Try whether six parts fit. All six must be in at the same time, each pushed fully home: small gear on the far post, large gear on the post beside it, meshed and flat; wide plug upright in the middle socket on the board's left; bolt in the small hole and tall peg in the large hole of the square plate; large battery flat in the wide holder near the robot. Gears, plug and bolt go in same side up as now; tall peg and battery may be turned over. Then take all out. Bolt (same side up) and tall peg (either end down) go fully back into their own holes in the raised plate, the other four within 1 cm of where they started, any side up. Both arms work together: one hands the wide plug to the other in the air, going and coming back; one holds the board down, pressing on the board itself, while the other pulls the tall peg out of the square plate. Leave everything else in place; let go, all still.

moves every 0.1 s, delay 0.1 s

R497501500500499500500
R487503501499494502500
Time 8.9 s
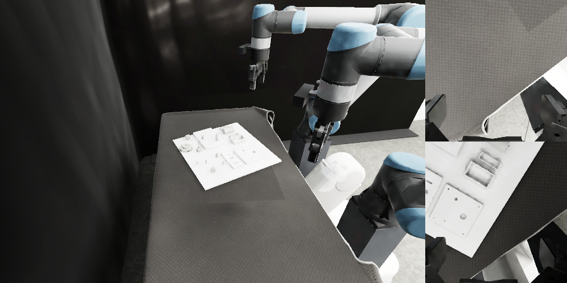C536 R549603496501600497555501583085 L568601374500600499555500584085

R473506501499488503500
R456511502498480506500
R440516502498472508500
R426522502498465510500
R415527502499460512500
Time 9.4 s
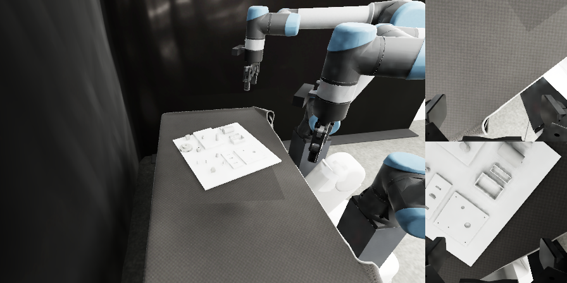C536 R540605497498600496542505590085 L568600374500600499555500584085

R408532501500456514500
R405537500501454515500
R406540499501453515500
R411542497502454515500
R419542496503457514500
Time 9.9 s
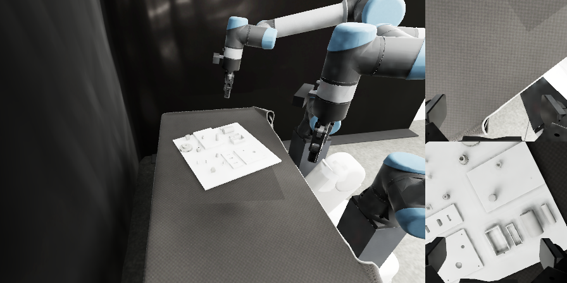C536 R513614498486599492498507600085 L568600374500600499555500584085

R430539496503462513500
R443534496503468511500
R459526496503476509500
R474518497502484506500
R485511498501491503500
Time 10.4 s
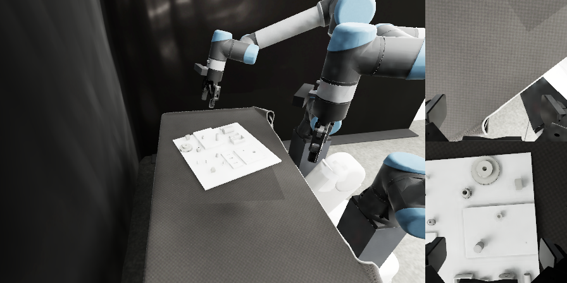C536 R493625498477597488461502592085 L568600374500600499555500584085

R493506499500495501500
R497504499
R499502499
hold
hold
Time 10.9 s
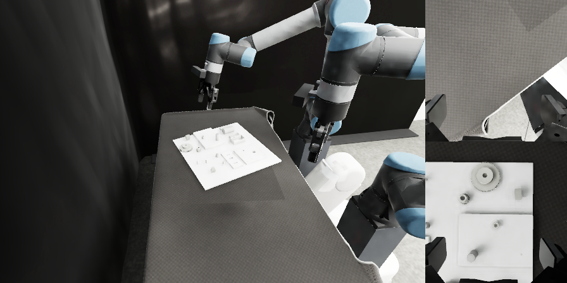C536 R490627497475596487456500590085 L568600374500600499555500584085

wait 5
R498510500501501498500
R494536500504501493500
R491570499507501486500
R490599497511500480500
R493613495512500478500
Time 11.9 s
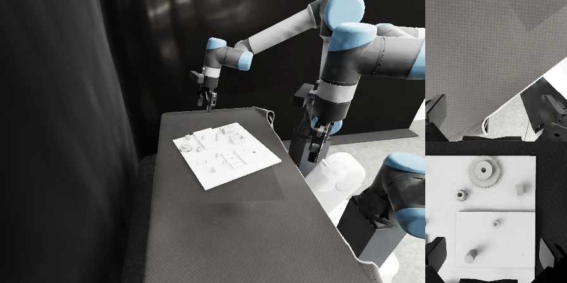C536 R489634497481598490456501590085 L568600374500600499555500584085

R496602495511499480500
R498574496508499486500
R500546497506500492500
R500524498503500496500
R500511499
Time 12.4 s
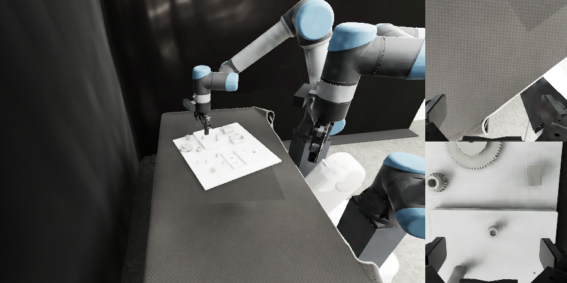C536 R488661496499600499456501590085 L568600374500600499555500584085

R499505499
R499502499
hold
hold
hold
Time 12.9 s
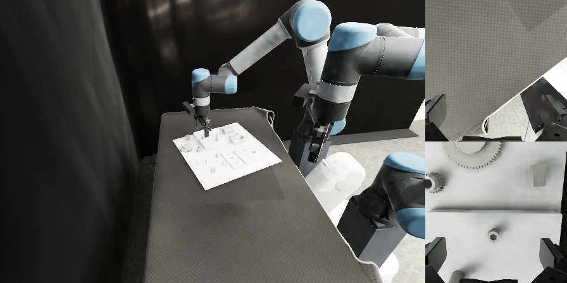C536 R488663496500600500456500590085 L568600374500600499555500584085

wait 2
R500501500500500500460
R500502500500500500460
R500504500500500500460
R501506500
R501507500500500500460
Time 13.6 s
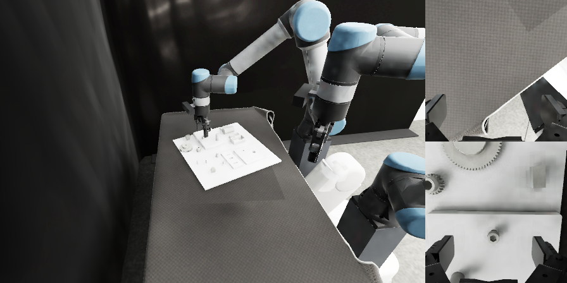C536 R487663496500600500456500590064 L568600374500600499555500584085

R501507500500500499473
R502507500500500499485
R502507500500500499485
R502507500
R502507500
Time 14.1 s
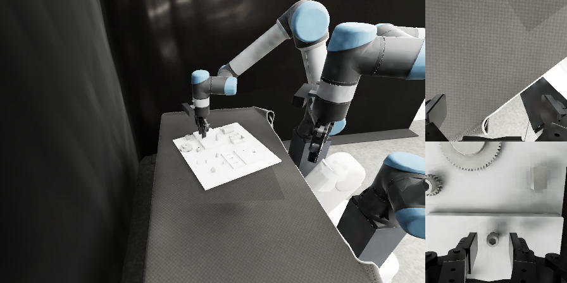C536 R487664496500600500456500590030 L568600374500600499555500584085

R502507500
R502506500
R502505500
R502505500
R503506500
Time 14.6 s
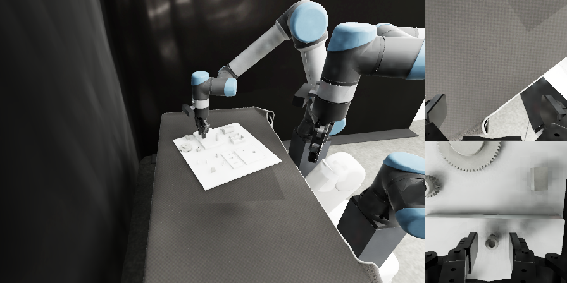C536 R487666496500600500456500590030 L568600374500600499555500584085

R503506500
R502506500
R501505500
R501503500
R501502500
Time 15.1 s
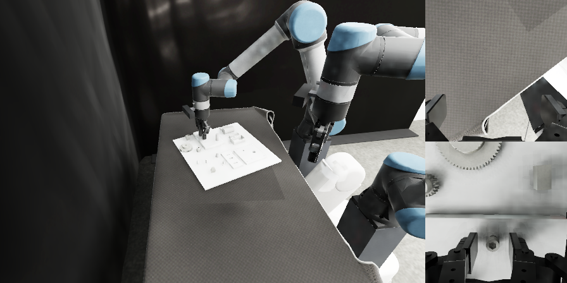C536 R487667496500600500456500590030 L568600374500600499555500584085

R501501500500500500470
R501501500500500500470
R501500500500500500470
hold
R500500500500500500484
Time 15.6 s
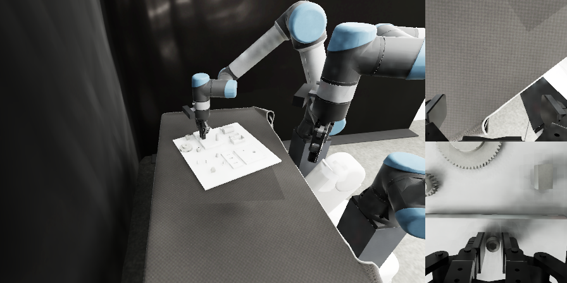C536 R488668496500600500456500590014 L568600374500600499555500584085

R500500500500500500489
R500500500500500500489
R500500500500500500489
hold
hold
hold
hold
hold
R500502500
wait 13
R500501500
R499500500
R499499500
R498498500
R498497500
R498496500
R498494500
R498493500
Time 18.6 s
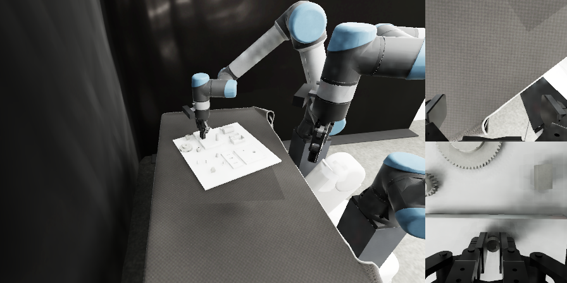C536 R488668496501600500456500590012 L568600374500600499555500584085

R498492500
R498491500
R498491500
R498490500
R498490500
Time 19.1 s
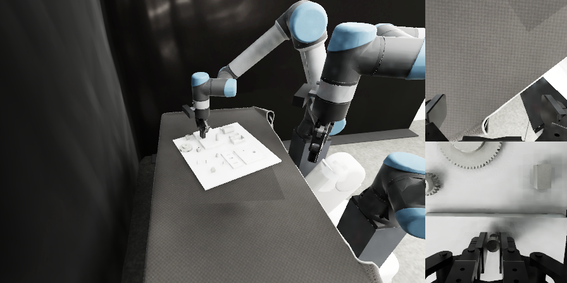C536 R488666496501600500456501590012 L568600374500600499555500584085

R498490500
R498485500
R498481500
R498482500
R498480500
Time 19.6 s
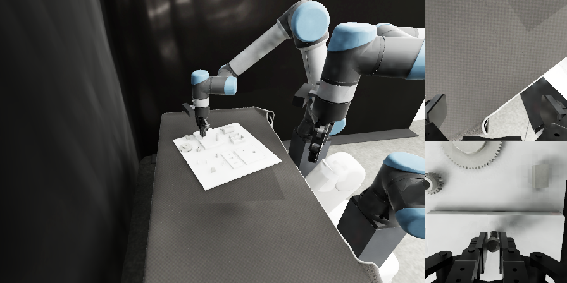C536 R488664496501600500456501590012 L568600374500600499555500584085

R497477500
R497481500
R497479500
R497477500
R498480500
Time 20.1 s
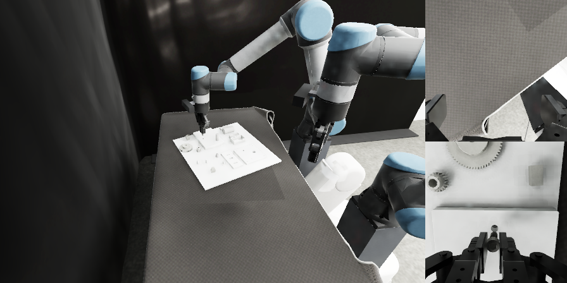C536 R488659496501600500456501590012 L568600374500600499555500584085

R498478500
R498477500
R497480500
R497484500
R497489500
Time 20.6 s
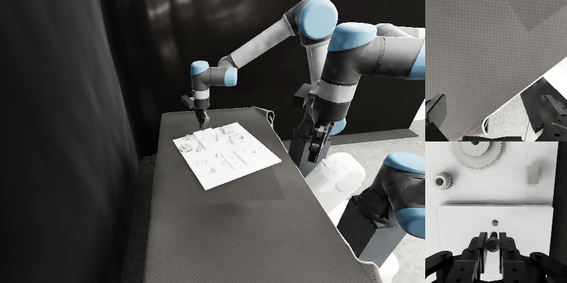C536 R488654496501600500456501590012 L568600374500600499555500584085

R497492500
R498494500
R498495500
R498497500
R499498500
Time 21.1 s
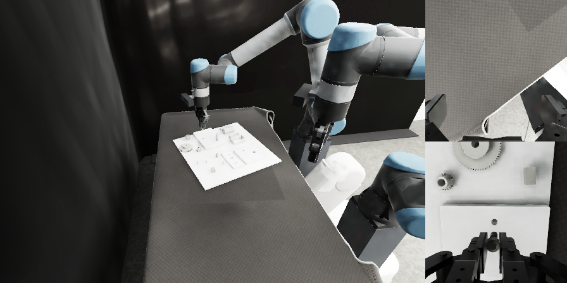C536 R487652496501600500456500590012 L568600374500600499555500584085

hold
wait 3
R507502496
R523504485
R548507470
R575511455
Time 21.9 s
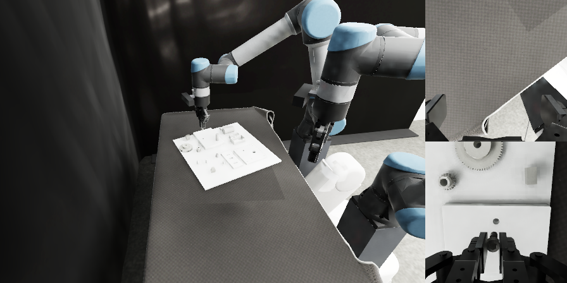C536 R489652495500600500456500590012 L568601374500600499555500584085

R599516446
R616520443
R594518456
R595519461
R587519468
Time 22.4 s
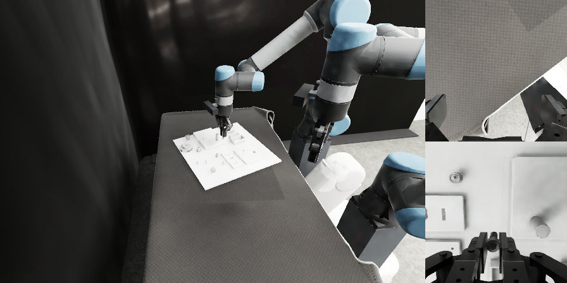C536 R515655480500600500456500590012 L568601374500600499555500584085

R573517475
R553513483
R534509490
R519505495
R510503498
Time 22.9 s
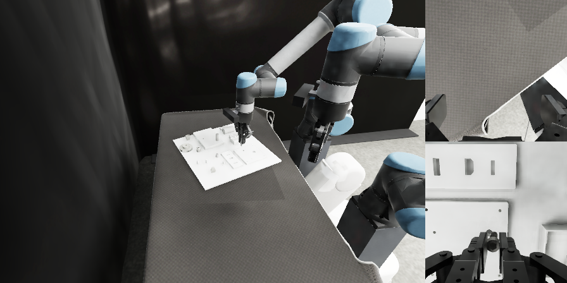C536 R534659472500600500456500590012 L568601374500600499555500584085

R505502499
R503502500
R502501500
hold
hold
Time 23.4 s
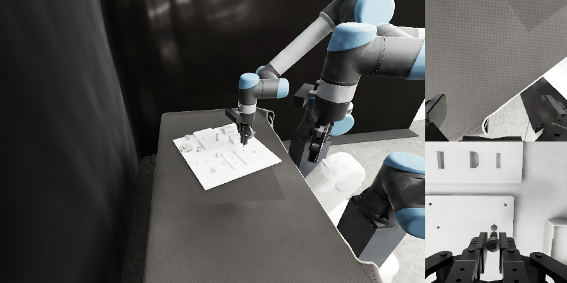C536 R536660472500600500456500590012 L568601374500600499555500584085

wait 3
R499502500
R499504500
R499505500
R500506500
R501506500
R501506500
R501506500
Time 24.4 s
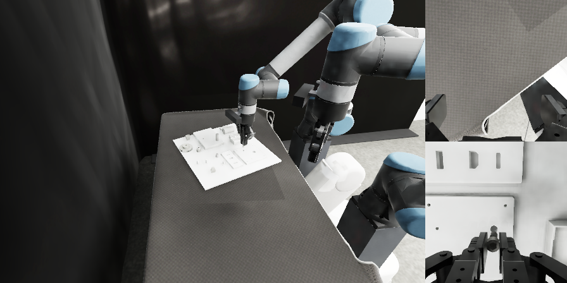C536 R536661472500600500456500590012 L568601374500600499555500584085

R501506500
R501506500500500501490
R501506500
R501506500
R501506500
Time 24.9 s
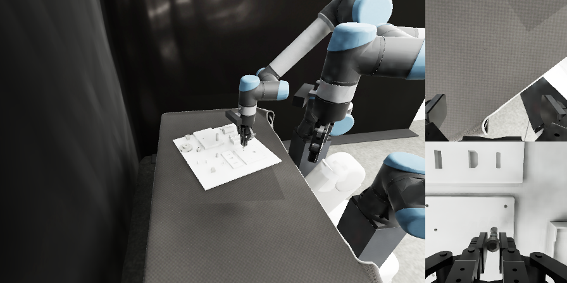C536 R536662472499600500456500590012 L568601374500600499555500584085

R501505500
R501505500
R501506500
R501505500
R501506500
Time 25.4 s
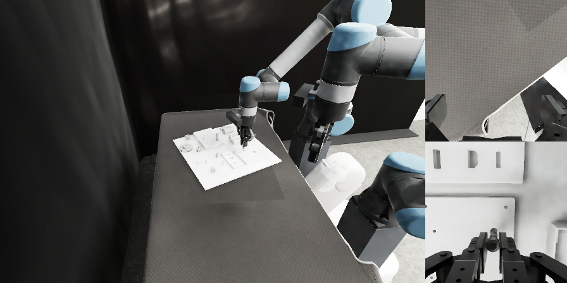C536 R536663472499600500456499590012 L568601374500600499555500584085

R501505500
R500505500
R500504500
R500503500
R501503500
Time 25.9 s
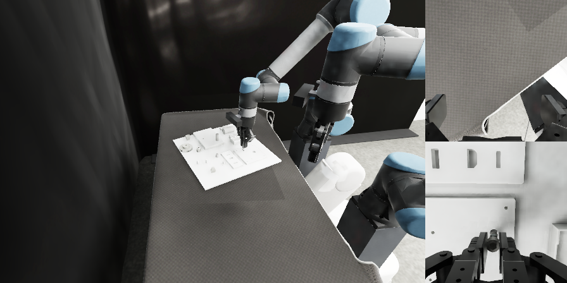C536 R536664472499600500456499590012 L568601374500600499555500584085

R501502500
R501502500
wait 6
R500501500
hold
R500502500
R500502500
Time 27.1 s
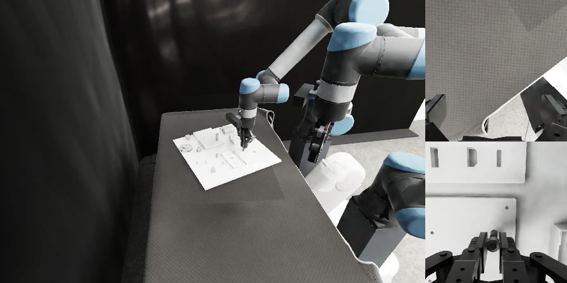C536 R536665472499600500456500590012 L568601374500600499555500584085

R500503500
R500503500
R500503500
R500503500
R500503500
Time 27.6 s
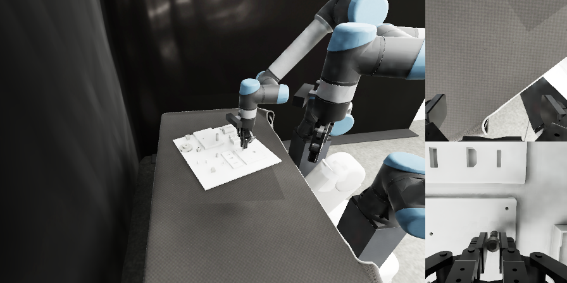C536 R536666472499600500456500590012 L568601374500600499555500584085

R500502500
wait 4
R500502500
R500504500
R500504500
R500505500
R500504500
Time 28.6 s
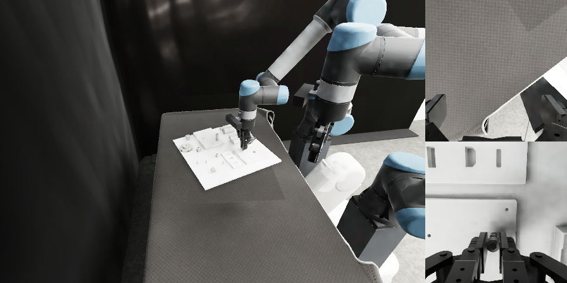C536 R536667472499600500456500590012 L568601374500600499555500584085

R500504500
R500503500
hold
R500501500500500500519
R500501500500500500519
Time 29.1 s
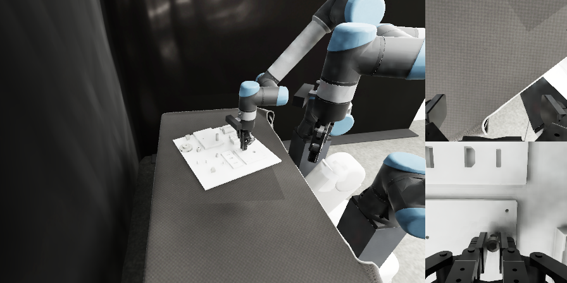C536 R536668472499600500456500590012 L568601374500600499555500584085

R500501500500500500519
R500501500500500500519
R500500500500500500510
hold
hold
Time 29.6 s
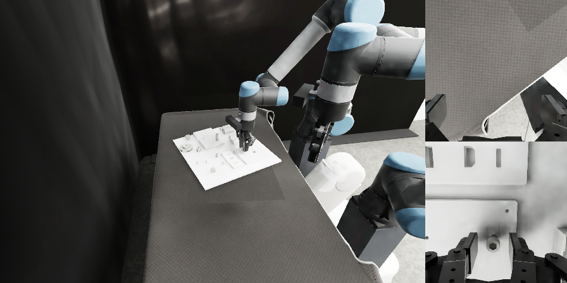C536 R536668472499600500456500590030 L568601374500600499555500584085

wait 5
R500497500
R500493500
R500490500
R499487500
R499483500
R498480500
R498477500
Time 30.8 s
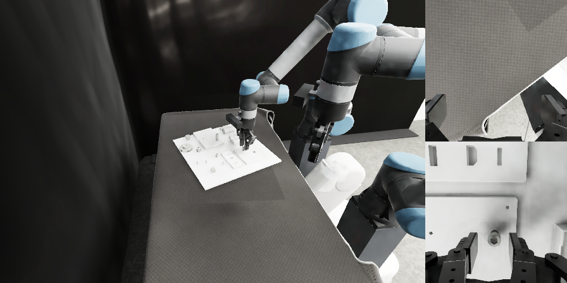C536 R536666472500600500456500590030 L568601374500600499555500584085

R498478500
R498483500
R498488500
R498493500
R498496500
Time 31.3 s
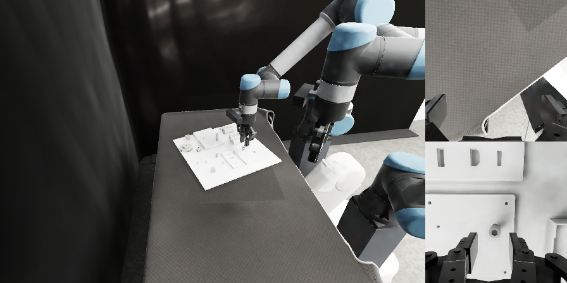C536 R536661472500600500456500590030 L568601374500600499555500584085

R498497500
hold
hold
hold
hold
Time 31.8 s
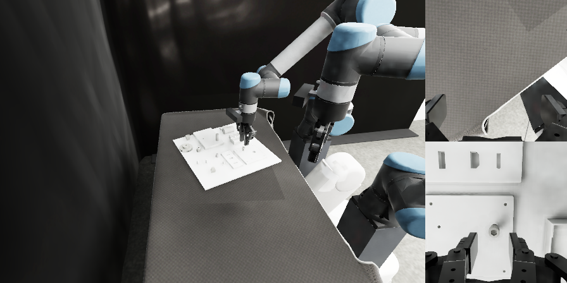C536 R536659472499600500456500590030 L568601374500600499555500584085

hold
R480499510
R437495535
R397493564500500498500
R406494560
R410496564
R440499546
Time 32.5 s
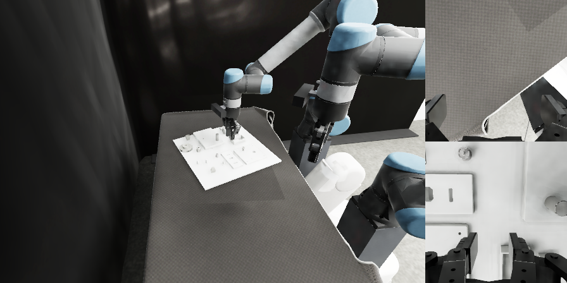C536 R517658483499600500456500590030 L568601374500600499555500584085

R463500531
R480501518
R491502509
R496502504
R499502502
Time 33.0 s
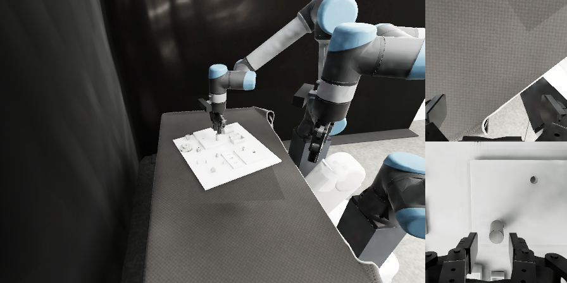C536 R506657492500600500456500590030 L568601374500600499555500584085

R500502501
hold
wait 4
R500504500
R500508500
R500509500
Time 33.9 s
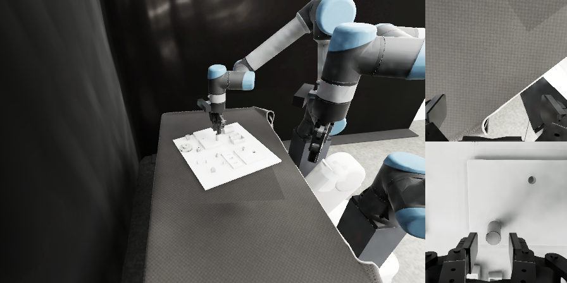C536 R505658493501600500456500590030 L568601374500600499555500584085

R501511500
R501512500
R501512500
R501512500
R501512500
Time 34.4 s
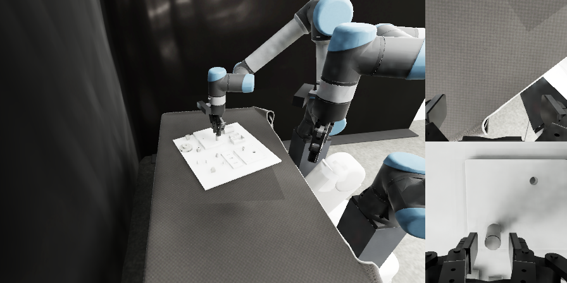C536 R505661493501600500456500590030 L568601374500600499555500584085

R501511500
R501510500
R501508500
R501507500
R500507500
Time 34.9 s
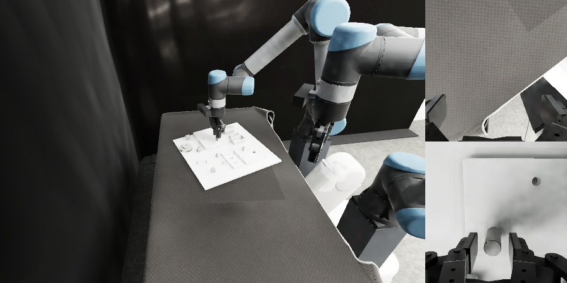C536 R505663493501600500456500590030 L568601374500600499555500584085

R500507500
R500507500
R501506500
R501506500
R501506500
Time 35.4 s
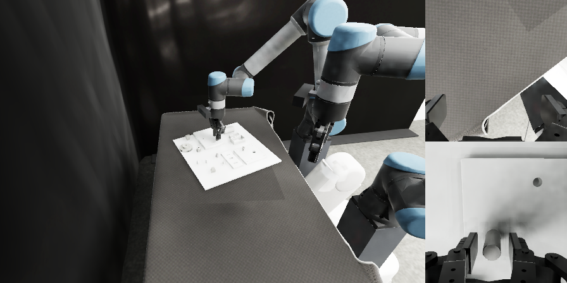C536 R505665493501600500456500590030 L568601374500600499555500584085

R501505500
R501505500
R501504500
R501504500
R501504500
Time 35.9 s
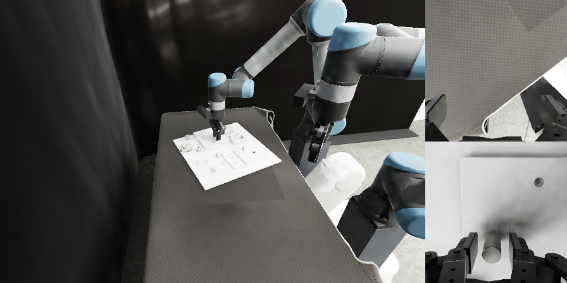C536 R505666493501600500456500590030 L568601374500600499555500584085

R501505500
R501505500
R501504500
R500503500
R500502500500500500470
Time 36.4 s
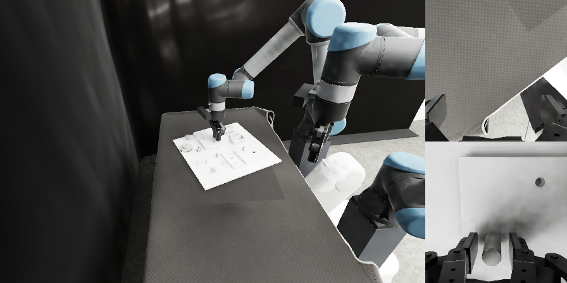C536 R505667493501600500456500590030 L568601374500600499555500584085

R500502500500500500470
R501501500500500500470
hold
R501500500500500500484
R501500500500500500485
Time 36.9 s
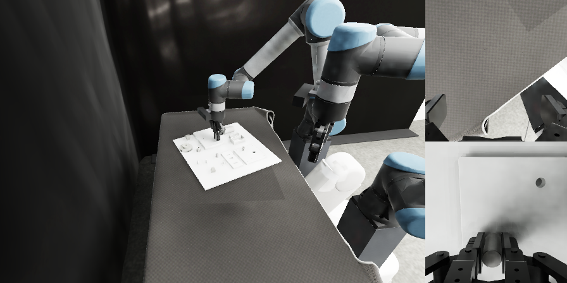C536 R505668493501600500456500590015 L568601374500600499555500584085

R501500500500500500485
R501500500500500500485
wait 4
R501501500
R501502500
R501502500
R501502500
R501502500
R501502500
R501502500
R501502500
R501502500
R501502500
R501502500
R501502500
R501502500
R501502500
R501502500
R500501500
hold
R500500500
R499499500
hold
R498498500
R498497500
R498495500
R498494500
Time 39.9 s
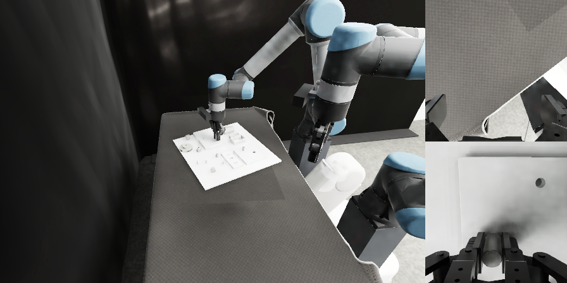C536 R505668493501600500456500590015 L568601374500600499555500584085

R498493500
R498492500
R498491500
R498490500
R498490500
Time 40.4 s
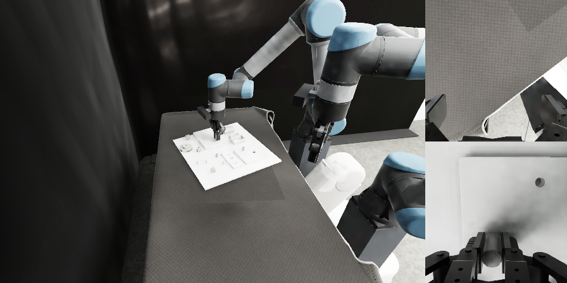C536 R505667493501600500456501590015 L568601374500600499555500584085

R498489500
R498489500
R498487500
R498485500
R498483500
